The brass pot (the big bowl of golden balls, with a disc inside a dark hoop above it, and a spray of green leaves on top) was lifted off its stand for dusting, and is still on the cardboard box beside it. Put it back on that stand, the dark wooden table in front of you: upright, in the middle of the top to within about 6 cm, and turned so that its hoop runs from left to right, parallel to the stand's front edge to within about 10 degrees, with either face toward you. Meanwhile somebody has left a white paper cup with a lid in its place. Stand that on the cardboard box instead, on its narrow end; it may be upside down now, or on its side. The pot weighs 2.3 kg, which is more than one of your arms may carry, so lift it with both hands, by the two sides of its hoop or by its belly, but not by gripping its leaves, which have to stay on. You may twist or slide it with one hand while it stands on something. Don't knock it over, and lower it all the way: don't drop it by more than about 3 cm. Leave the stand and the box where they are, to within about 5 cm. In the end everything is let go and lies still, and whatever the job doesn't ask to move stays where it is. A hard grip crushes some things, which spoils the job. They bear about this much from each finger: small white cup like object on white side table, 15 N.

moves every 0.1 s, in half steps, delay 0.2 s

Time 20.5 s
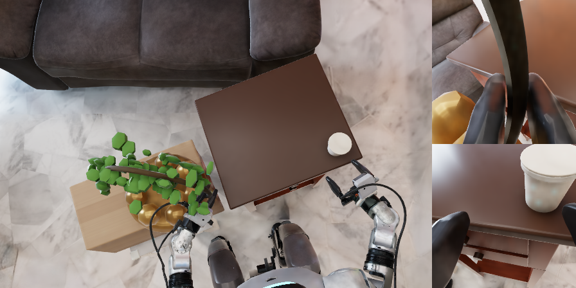C575 R563766298451531582585497552078e571743218 L475767287546518587580534451015e458746204

R472498483501492503500 L502510507496488505490
R471498487502492501500 L502510507498488506490
R468500490502490501500 L504510508499488504490
R463500491502490501500 L503510511499484504490
R463500491502490501500 L503510511498484506490
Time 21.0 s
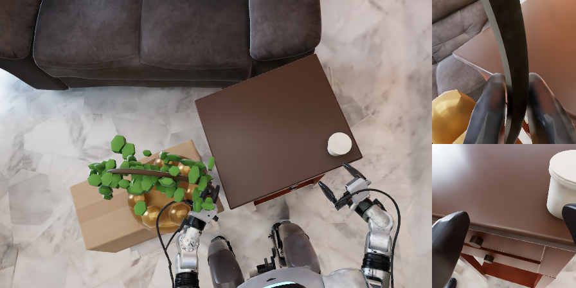C575 R557765296446529579582497557078e570743216 L476767290538518591584534458015e461747204

R469500492501492503500 L502510507498486506490
R470502495501492503500 L502510507496488505490
R468502496502492501500 L501510509496488505490
R461500498502490501500 L500510513498486506490
R461500498502490501500 L500510513498484506490
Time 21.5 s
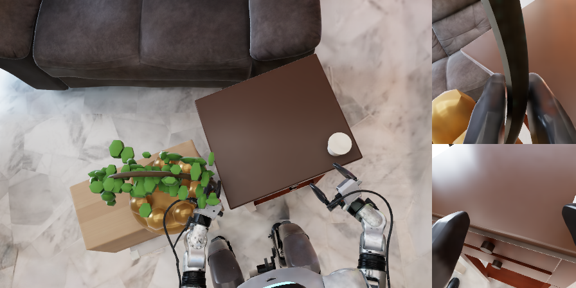C575 R550764295441527576578496562078e569744216 L477767293528519594588534467015e464749205

R467500498501492503500 L501510511498488506490
R469500499499492502500 L501510511498488506490
R466500502500492500500 L500512513496486505490
R461500503500490500500 L499512516496484505490
R462502501502490501500 L499512516496486505490
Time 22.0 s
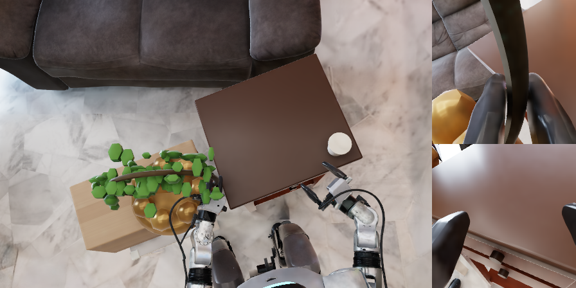C575 R543763295436525572573494568078e568745217 L477767296519519596591534476015e467750207

R468502501499492502500 L498512512498488508490
R468500501499492502500 L496512511498488508490
R465502499499492502500 L498510512496488507490
R462500501501490503500 L498510514496486505490
R462500501502490501500 L495510515496486505490
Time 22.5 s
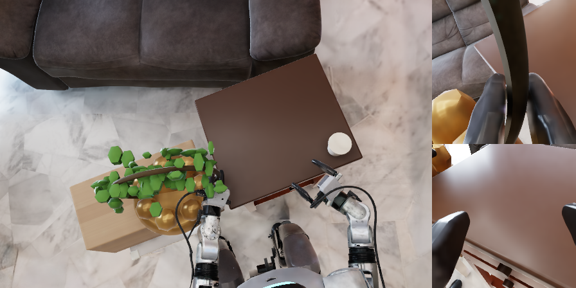C575 R537762296431524568569492572078e567745220 L478767300510519598593534484015e471750210

R466500500499492502500 L496510511498490506490
R465502497499492502500 L495510509498492508490
R463500499499490502500 L496508507498492508490
R461498498502490501500 L493508508498490508490
R463500499500490500500 L493508508498490506490
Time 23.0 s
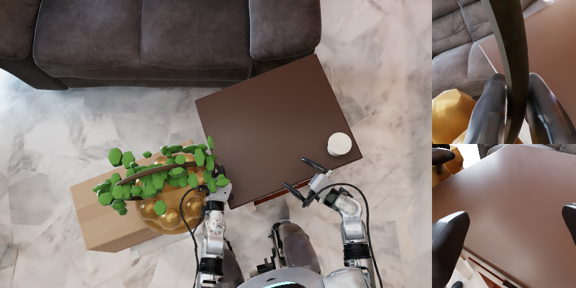C575 R530761297427523564564491576078e565746222 L478767304503519598594533490015e473750213

R467502498499492502500 L494506506498492506490
R469502499499492502500 L493508502498494508490
R470502497499494502500 L496508501498498508490
R471500497499494502500 L496506499498498506490
R472500495499494502500 L494506498498498506490
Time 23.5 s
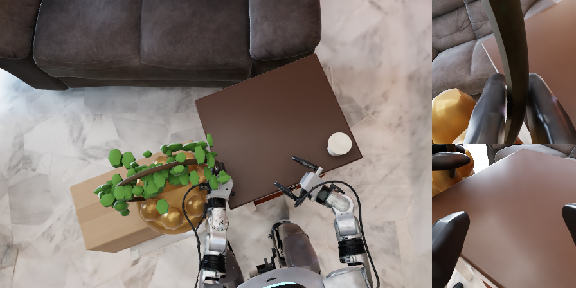C575 R524760297423523560559489580078e564747225 L478767305499520598594534494015e475750215

R474500496499494502500 L494506498498498506490
R474500496499494502500 L494506498498498506490
R480500496 L494506498498498506490
R482502497 L494504498
R482502498499496502500 L496504499
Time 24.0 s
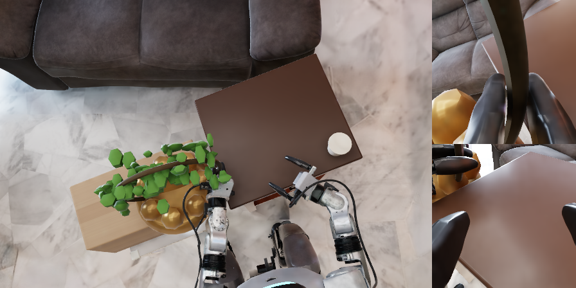C575 R520760297421522557556488582078e563747226 L478767305499520598594535494016e475750215

R480500498 L496504499
R482500498499494502500
R482500497
R480500496
R482502497499496502500
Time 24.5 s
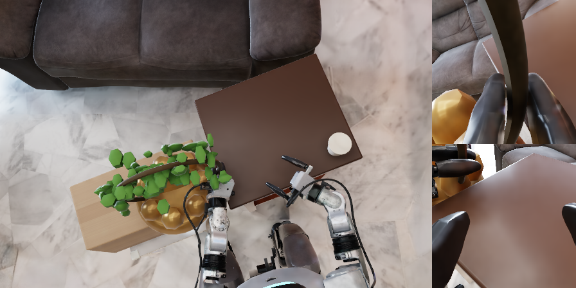C575 R517760298420522556555488583078e562747227 L478767305499520598593536494016e475750215

R482500497
R482500498499496502500
R482500498
R480500498499496502500
R482500497499496502500
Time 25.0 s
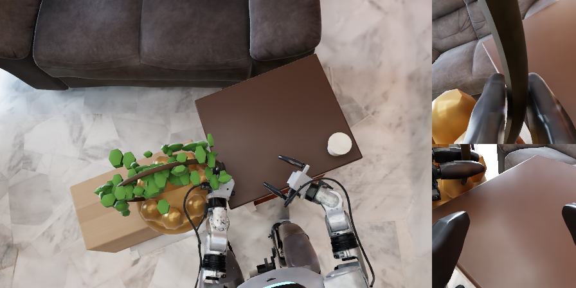C575 R515760298419522554553488584078e562747228 L478767305499520598593536494016e475750215

R482500497
R484500497
R488502498
R490502497
R490502497
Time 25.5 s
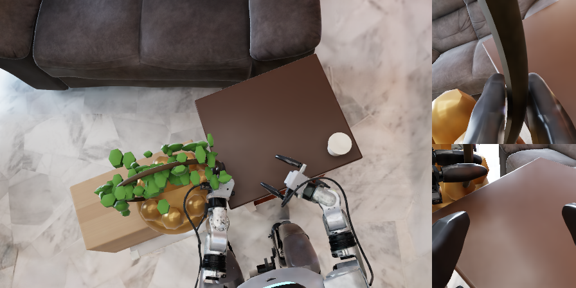C575 R514759298418521553552487585078e561748229 L478767305499520598593536494016e475750215

R490500497
R490500497
R494500498
R496500499
hold
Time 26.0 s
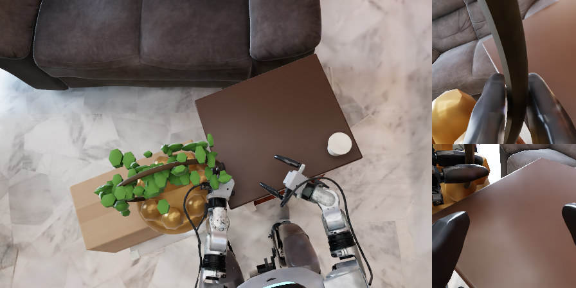C575 R513759297418521553551488585078e561748229 L478767305499520598593536494016e475750215

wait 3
L499500496501500496490
L497498491502500492490
L495496490503500490490
L495496490502500488490
L496498492500500492535
L495500494502498494535
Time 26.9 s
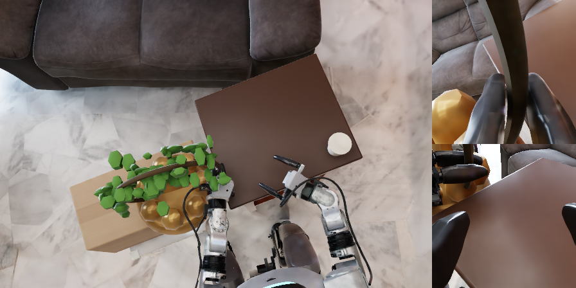C575 R512760297418521553551488585078e561748229 L478767305499519598594535494016e475750214

L499498496501498496528
L501496498502500494508
L503494499
L503494499
L502496501
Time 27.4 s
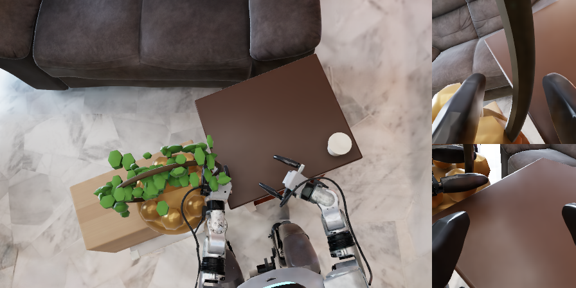C575 R512760297418521553551488585078e561748229 L476768304499520598594534495049e474750213

L502498488504500499500
L503498476508500502500
L501498469510500503500
L503492478510502503500
L503492478510502503500
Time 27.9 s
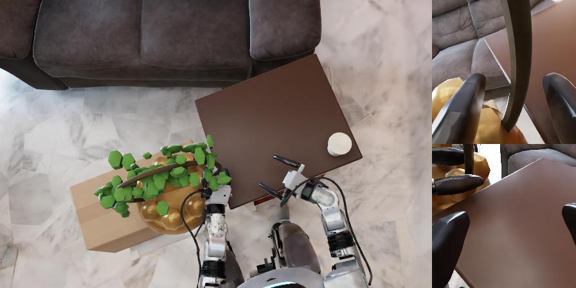C575 R512760297418521553551488585078e561748229 L476768301498518598595531496049e475751211

L504494474509502505500
L504496468509502505500
L504496468509502505500
L505496472508502502500
L497492476506504502500
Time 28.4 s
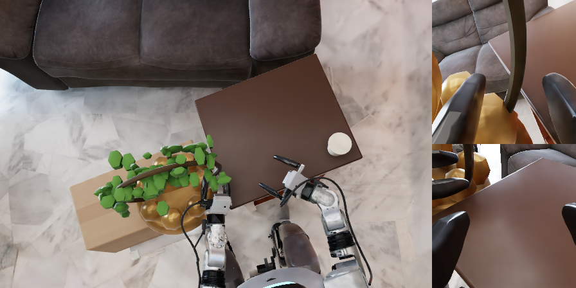C575 R512760297418521553551488585078e561748229 L476767295498512599594533498049e474751205

L489488476504504499500
L487486475503506497500
L481486475503504497500
L483488480
L483488482501502496500
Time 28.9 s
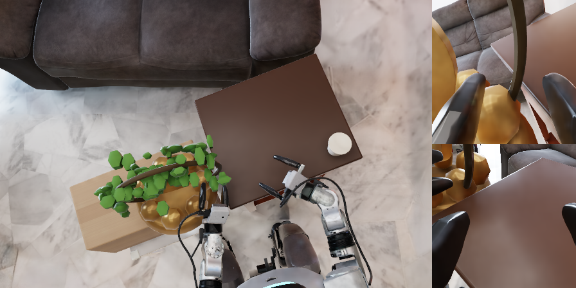C575 R512760297418521553551488585078e561748229 L475765289501508600594534496049e473750199

L478488483502500494500
L472488481502500492500
L471488478502498492500
L476490482502498494500
L476490484502498494500
